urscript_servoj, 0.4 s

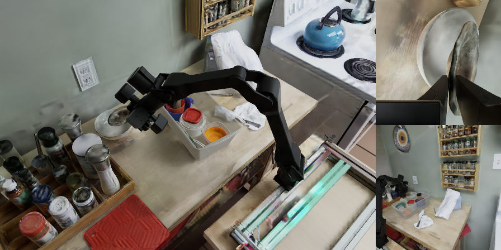R joints 32 117 92 -23 2 -87, 469 283 124, 58 32 -75, 66 35 66, 6. Camera -147 556 815, 50 -43 -75, -64 -77 0
servoj([0.5573, 2.0445, 1.6091, -0.4101, 0.0391, -1.5148])
rq_move(239)

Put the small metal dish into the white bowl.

servoj([0.5455, 2.0631, 1.6294, -0.4001, 0.0228, -1.5324])
rq_move(255)
